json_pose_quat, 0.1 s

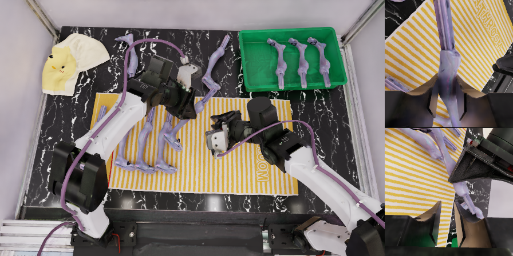R 323 -26 157, 26 82 -51, 76 15 63, 24. L 371 41 116, 14 -71 -69, -65 -59 47, 27. Camera 63 40 911, 31 0 -95, 1 -100 1
{"right": {"position": [0.323, -0.026, 0.157], "rotation": [0.107, -0.437, -0.751, -0.483], "gripper": 0.024}, "left": {"position": [0.371, 0.041, 0.116], "rotation": [0.339, 0.870, -0.298, 0.200], "gripper": 0.027}}

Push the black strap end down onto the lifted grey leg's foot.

{"right": {"position": [0.312, -0.013, 0.162], "rotation": [0.098, -0.532, -0.643, -0.543], "gripper": 0.009}, "left": {"position": [0.382, 0.043, 0.131], "rotation": [0.316, 0.870, -0.293, 0.239], "gripper": 0.000}}
